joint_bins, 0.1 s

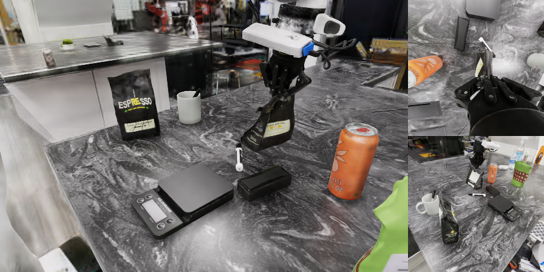R joints -11 10 -2 -98 10 106 -9, 600 -93 158, 1 18 -98, 13 98 18, 7. Camera 36 -367 388, 65 60 -47, 66 -75 -3

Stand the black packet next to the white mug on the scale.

128 119 128 119 128 128 125 0
